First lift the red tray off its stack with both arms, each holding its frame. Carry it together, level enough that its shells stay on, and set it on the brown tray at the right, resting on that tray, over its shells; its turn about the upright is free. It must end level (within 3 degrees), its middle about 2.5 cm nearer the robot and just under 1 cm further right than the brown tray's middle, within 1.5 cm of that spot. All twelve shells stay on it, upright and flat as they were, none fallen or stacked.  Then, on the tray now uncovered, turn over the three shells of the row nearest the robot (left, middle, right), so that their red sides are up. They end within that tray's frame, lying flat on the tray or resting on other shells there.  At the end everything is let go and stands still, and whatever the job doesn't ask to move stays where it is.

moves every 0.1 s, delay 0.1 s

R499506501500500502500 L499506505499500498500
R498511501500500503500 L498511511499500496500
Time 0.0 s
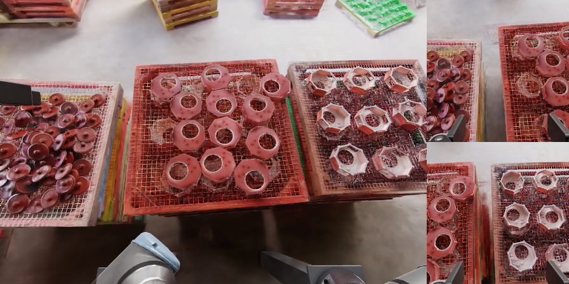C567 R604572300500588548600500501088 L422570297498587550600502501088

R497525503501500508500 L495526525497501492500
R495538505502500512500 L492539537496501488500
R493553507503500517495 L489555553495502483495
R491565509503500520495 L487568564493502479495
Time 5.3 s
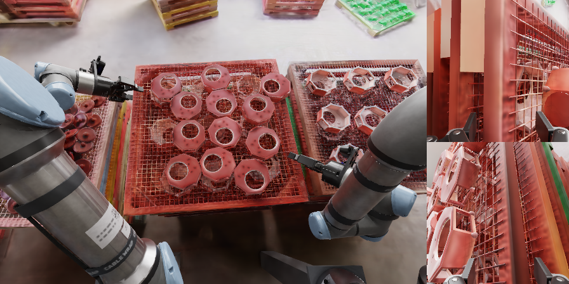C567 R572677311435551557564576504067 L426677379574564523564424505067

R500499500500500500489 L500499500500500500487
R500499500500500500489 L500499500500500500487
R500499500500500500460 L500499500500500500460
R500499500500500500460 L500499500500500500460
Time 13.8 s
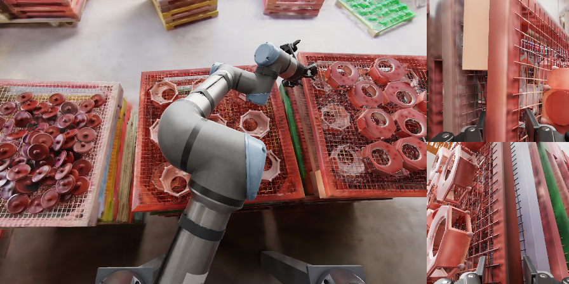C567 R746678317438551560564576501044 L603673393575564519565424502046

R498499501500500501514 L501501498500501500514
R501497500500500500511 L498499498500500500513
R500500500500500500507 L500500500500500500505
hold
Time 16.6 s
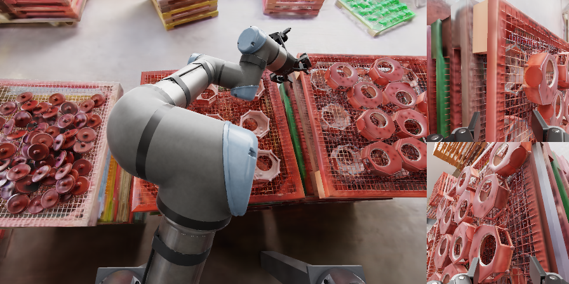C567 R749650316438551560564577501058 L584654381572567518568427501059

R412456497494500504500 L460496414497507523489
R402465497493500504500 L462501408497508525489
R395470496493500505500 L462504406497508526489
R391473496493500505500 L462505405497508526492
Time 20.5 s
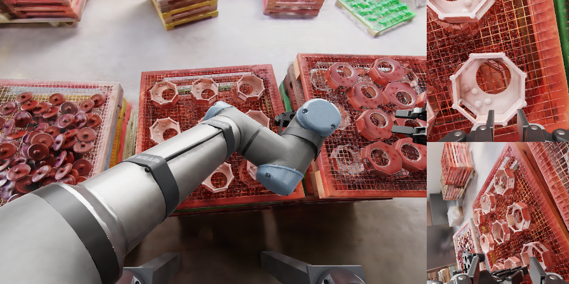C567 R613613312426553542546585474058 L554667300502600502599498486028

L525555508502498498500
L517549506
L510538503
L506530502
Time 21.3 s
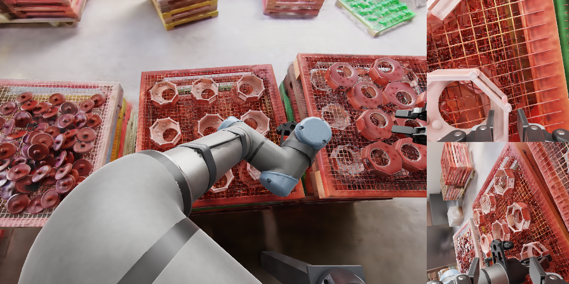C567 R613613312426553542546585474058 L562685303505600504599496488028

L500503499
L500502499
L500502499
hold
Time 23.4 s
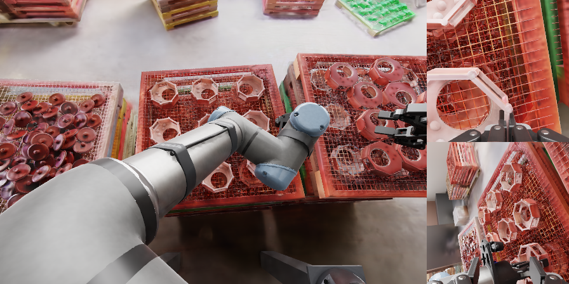C567 R601615312424549543542587476058 L559672303513599500598487486005

R410517499506500511500 L443431518484508451495
R408517498506500512500 L438429520483509447495
R407518498506500512500 L434428521482509444495
R406518498506500512500 L432426523482508442495
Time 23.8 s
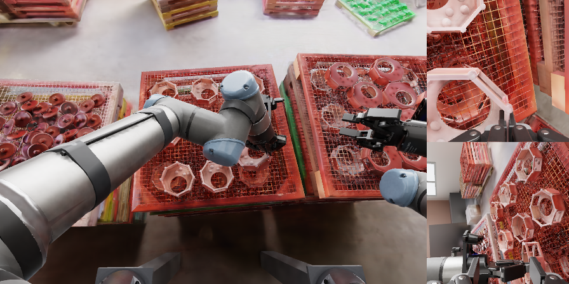C567 R581620313421540545535592480058 L546656307547587483585450484005

R404518498506500512500 L432427524482507442495
R425514497505500510500 L447441521487504454495
R426514497505500510505 L449443522487503457495
R448509497504500507505 L461457518490502467495
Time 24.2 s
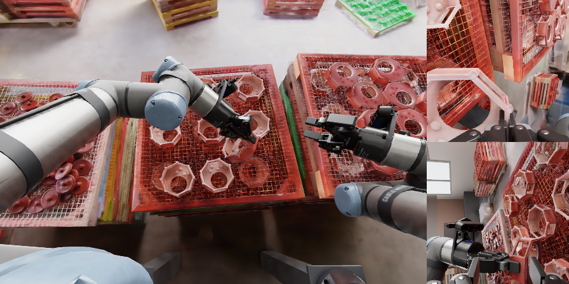C567 R560624313417531547527595485058 L531641311577554467554417489005

R442511499504500508505 L458456518489503465495
R457508499503500506505 L465463515491503472495
R447511500503500507500 L459458516489504466495
R460508500502500505500 L466465514491503473495
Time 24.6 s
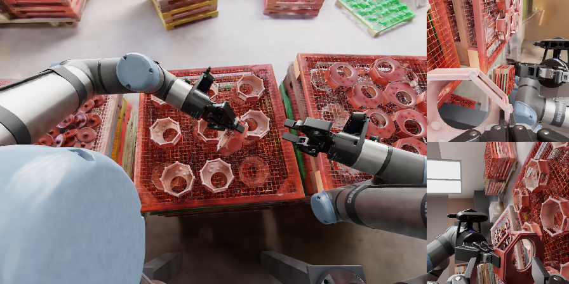C567 R547626313416524548521597488063 L522631314587528460529404496005

R448511501503500506500 L457456516489504466495
R444512501504500507500 L453453517488505463495
R438513501504500508500 L448449518486506460495
R445511501504500507500 L454455517488505464495
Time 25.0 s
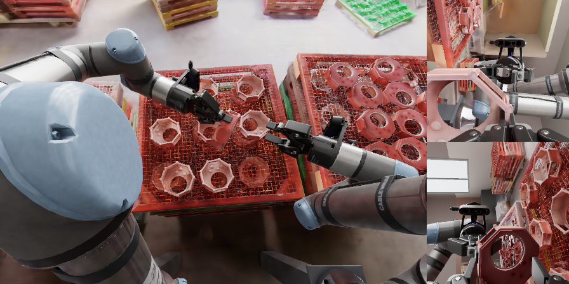C567 R535629313415519548517598491063 L512621317589500455503400505005

R453509500503500506500 L461462515490503470495
R468507500502500504500 L473474512493502479495
R480504500 L483484508496501487495
R490503501 L490492505498500493495
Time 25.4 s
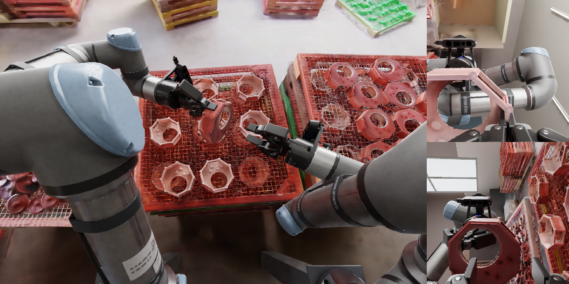C567 R523631313414513549511599493063 L503612320584473453477404514005

R495502501 L494497503499500497495
R498501501 L497499502
L498500501
hold
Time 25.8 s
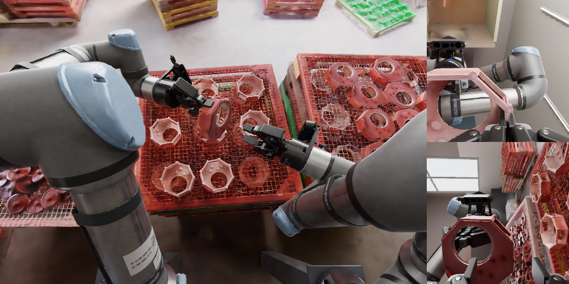C567 R521631313414512549511599494063 L501610321583469453473405515005

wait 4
R497500501
R493501503
R484502506
R475502510499500499500
R467503514
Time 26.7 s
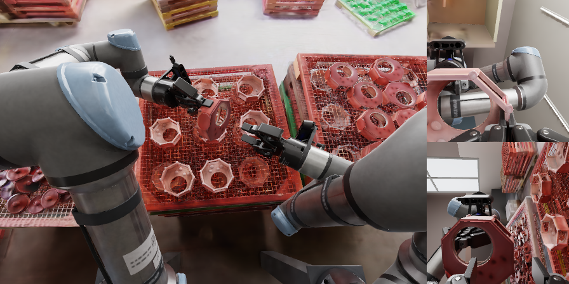C567 R519632314414512549511599494063 L501610321583469453473405515005

R461504517
R462504518
R464504517
R471504514
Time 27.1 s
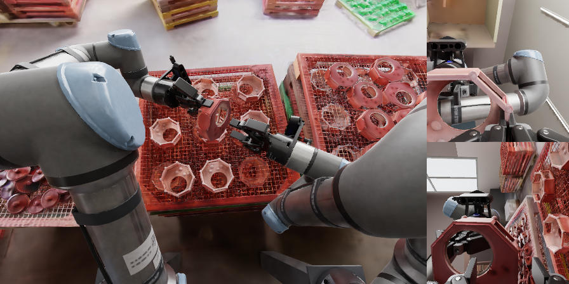C567 R511633318414513549511599493063 L501610321583469453473405515005

R477503511
R485502507
R491501504
R495501502
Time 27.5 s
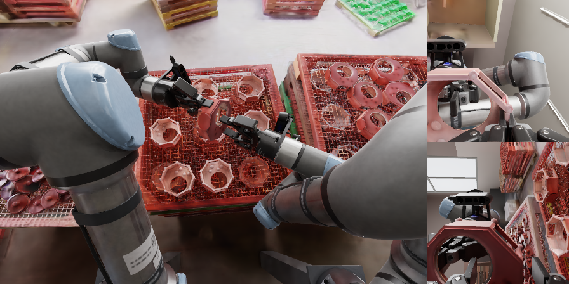C567 R505633320414513549511599493063 L501610321583469453473405515005

R498501501
hold
hold
hold
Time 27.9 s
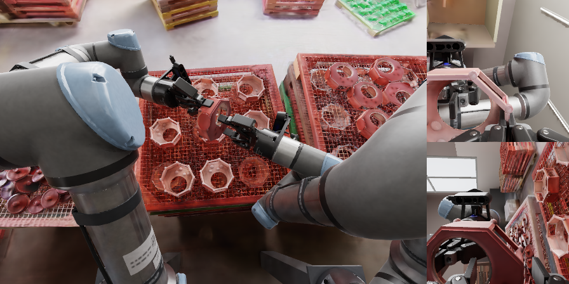C567 R504633321414513549511599493063 L501610321583469453473405515005

hold
R500500500499501500484
R500500500499501500484
R500500500499501500460
R500499500500500500460
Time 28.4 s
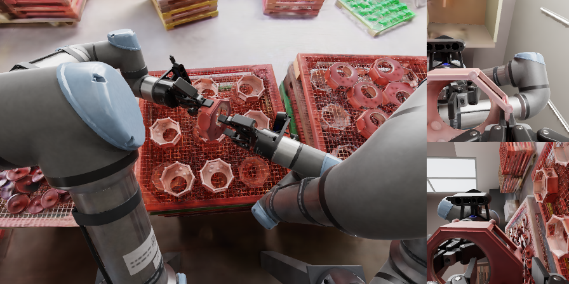C567 R504634321414514549512599492056 L501610321583469453473405515005

R500498500500500500460 L500500500500500500514
R500498500500500500460 L499500500500500500509
R500499500500500500464 L496502502500500500523
R500499500501500500464 L493503504500500500523
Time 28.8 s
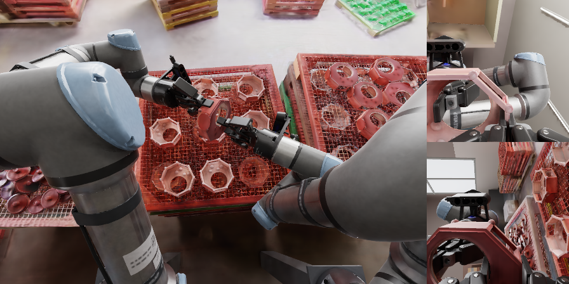C567 R504634321414514549512599492036 L501610321583469453473405515009

R502499499501500500465 L485506508500500500516
R504500498 L479510512500500501513
R511502495499500498490 L477516510502499506500
R517504492498500496490 L476521506504498512500
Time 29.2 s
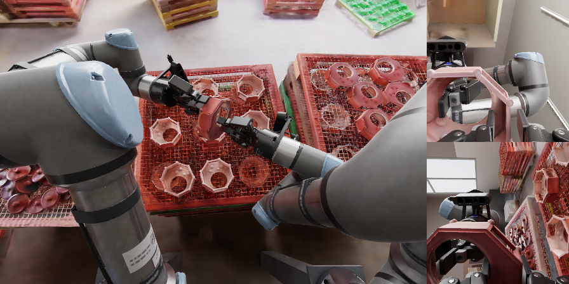C567 R505633321414514549512599492035 L498611322583470453474405515028

R529512488493500489490 L483527496507497521500
R539520484489500481490 L490530487510496528500
R552533480483500471490 L498533479512495535500
R561544477478500462490 L504536473514494539500
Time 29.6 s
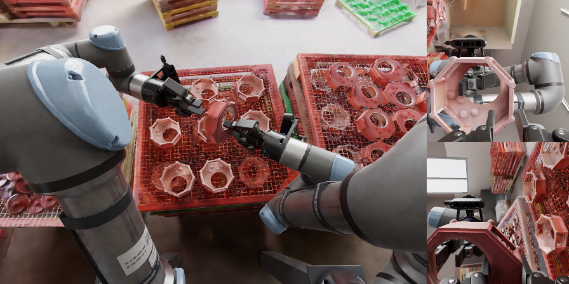C567 R510635318416523549520597488035 L494617322587485453488401510028

R569552475474499455490 L507537470515493542500
R574557472472499451490 L509537468516493543500
R579560471470499448490 L509537468516492544500
R583562469469499446490 L509537467516492544500
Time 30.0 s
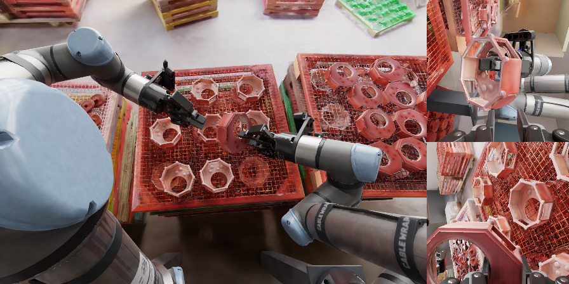C567 R524646314429557541549582471035 L495626315588521457522402498028

R585563468468499444490 L509537467516492545500
R587564467467499443490 L509537467516492545500
R580563469470499448490 L509537467516493545500
R572561471473498453490 L508537467517493545500
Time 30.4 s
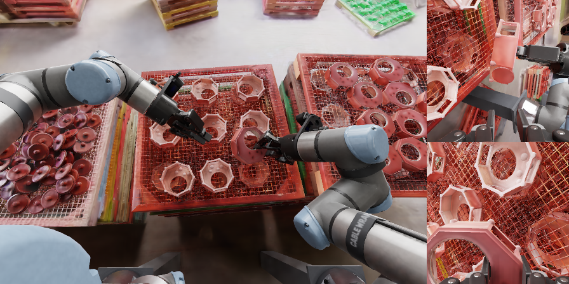C567 R540660309457587525575550456035 L498635306575557466556418487028

R555557477480498465490 L508536467517493544500
R537553484486499476490 L507536467517493544500
R522548491492499486490 L507535467517493544500
R512544495496500493490 L507535467517493544500
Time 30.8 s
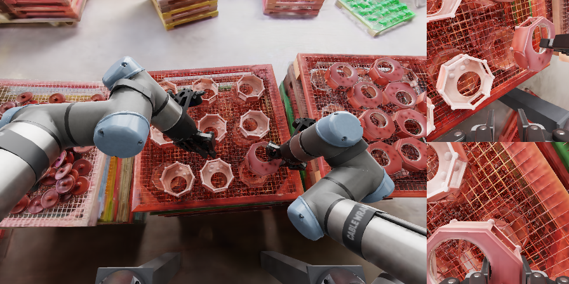C567 R555674303487599507586515451035 L500644298549584478583447481028

R506535498498500496490 L506532469517493541500
R503529498 L506529472516494538500
R502519499 L505523477513495530500
R501512499 L504517482510496524500
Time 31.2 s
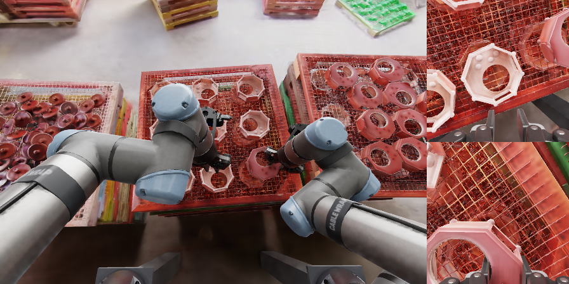C567 R557682302491600505586510451035 L501652290517598492596482481028

R501507499 L503512488507497516500
R500504499 L501508493504498510500
R500503499 L501505496502499505500
R500502500 L500503498
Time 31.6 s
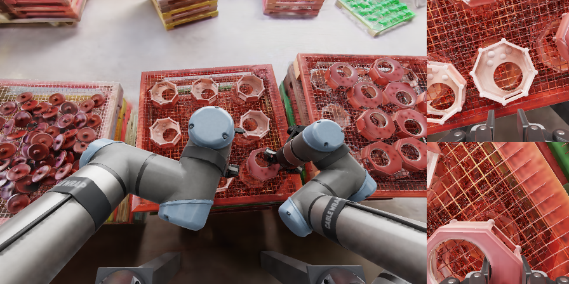C567 R557684302492600505586509451035 L502655287502600499599498483028

L500502498
L500502499
L500502499
hold
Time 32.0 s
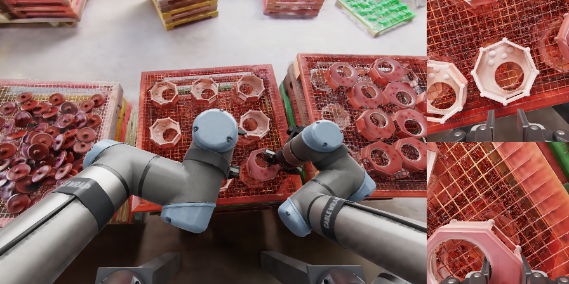C567 R557685302492600504587509451035 L502655287500600500599500483028

hold
hold
hold
hold
R500499500500500500521 L503505501500503499500
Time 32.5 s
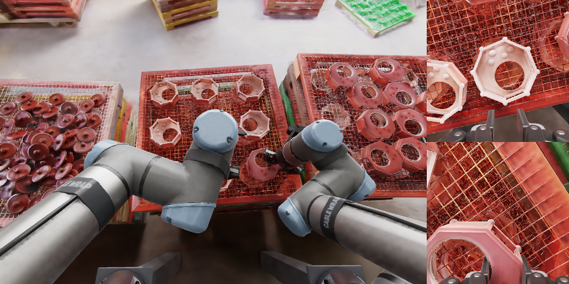C567 R557685302492600504587509451035 L502656286500600500599500483028

R500499500500500500521 L506510501500505498500
R501496500500500500521 L515523502500513496500
R501493499500500500521 L522535503499519494500
R502485499500500500516 L530548504499525492500
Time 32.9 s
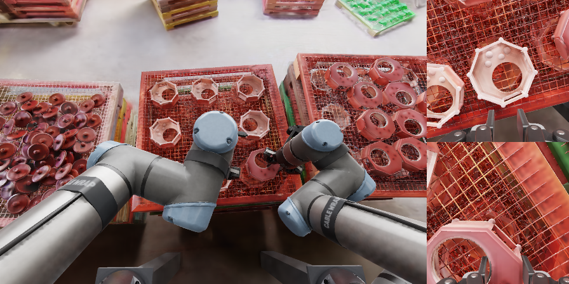C567 R557685302492600504587509451048 L504658287502600500598498479028

R503477499 L535558505499529490500
R508464499 L534562504499527491500
R512454499 L531562503499524492500
R520443499 L523555501500517494500
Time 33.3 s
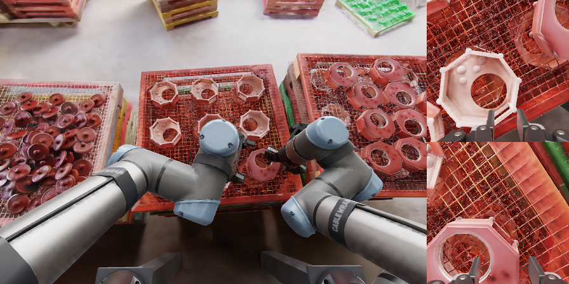C567 R558679302492600504587509451056 L511671288509600498591491459028

R526436500 L517548500500511496500
R529435500 L511537499500506498500
R530436500 L507528499500503499500
R526447500 L504518499
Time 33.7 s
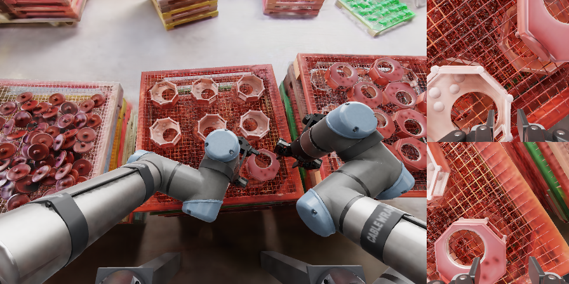C567 R563665302492600504587509451056 L516683288512599496585488449028

R521458500 L502511499
R515472500 L501506499
R509483500 L501503499
R505491500 L500501500
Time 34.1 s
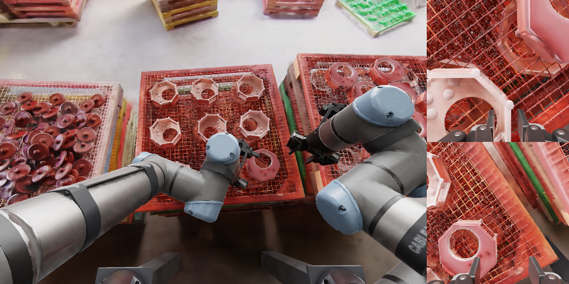C567 R568654302492600505586509451056 L517687288512599496585487448028

R502496500
hold
hold
hold
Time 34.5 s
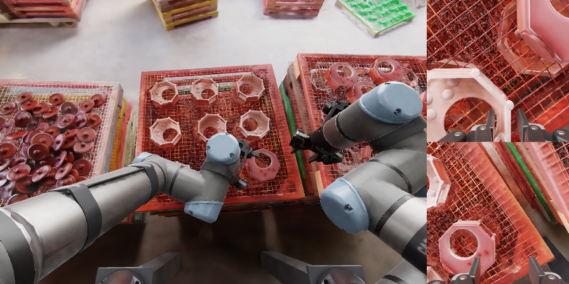C567 R569652302492600504587509451056 L517687288512599496584487448028

hold
hold
L500500500500500500484
L500499500500500500484
L500499500500500500472
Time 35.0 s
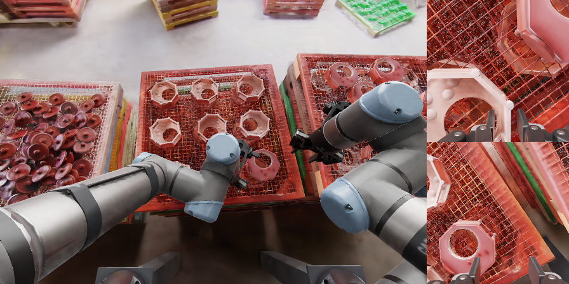C567 R569652302492600504586509451056 L517687288512599496584487448028

L500499500500500500472
L500494500500500500482
L500490500500500500488
R496499500502500503500 L500479501500500500494
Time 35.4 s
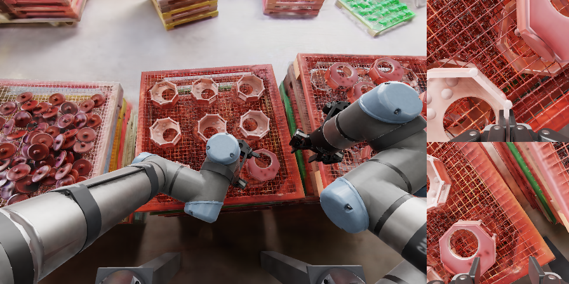C567 R569652302492600505586509451056 L516686288512599496584487448006

R492497501503500506500 L500469501500500499495
R482493502507500512500 L499456505498500495495
R474489504510500518500 L498447507495500491495
R465485505513500524500 L495439514490500482495
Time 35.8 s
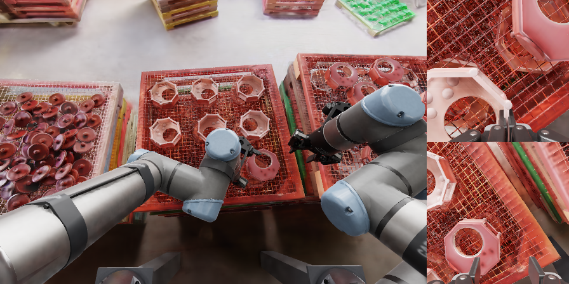C567 R567652302488599507586514451056 L516680288513599495584486448005

R459482506516500528500 L492435520485500474495
R454479507518500531505 L489432527479500465495
R451478507519500533505 L486429532476500459495
R450477507520500534507 L485427536473499454495
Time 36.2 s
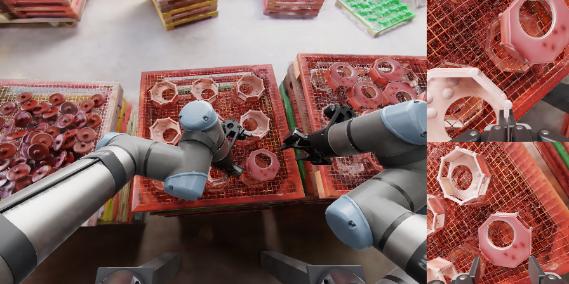C567 R557648304466592519580538454056 L515666292531593483579464450005

R450477507520500534507 L483425539472499452495
R450476507520500534500 L482425540471498450495
R450475506520500534500 L481425542471498450495
R450475505520499534500 L481425543470498449495
